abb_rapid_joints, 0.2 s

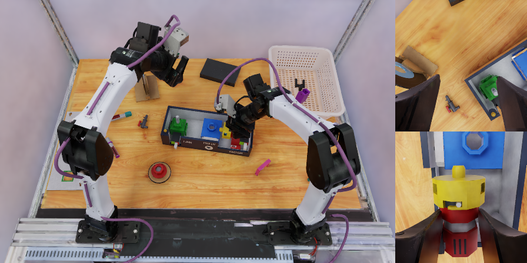R joints 22 102 77 -45 -29 -54, 334 -110 107, 9 55 -83, 99 -16 0, 44. L joints -19 109 111 -44 16 19, 464 105 262, 57 -50 -65, -69 -72 -5, 73. Camera -171 17 974, 50 1 -87, 1 -100 0
T_ROB_R: MoveAbsJ [22.1,101.7,76.5,-45.0,-28.6,-54.1], vmax, fine, tool0;
T_ROB_R: g_MoveTo 43.8;
T_ROB_L: MoveAbsJ [-19.3,108.8,110.8,-44.4,16.4,18.6], vmax, fine, tool0;
T_ROB_L: g_MoveTo 73.2;

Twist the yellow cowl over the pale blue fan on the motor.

T_ROB_R: MoveAbsJ [21.9,102.0,74.0,-43.0,-28.4,-54.4], vmax, fine, tool0;
T_ROB_R: g_MoveTo 0.0;
T_ROB_L: g_MoveTo 73.6;
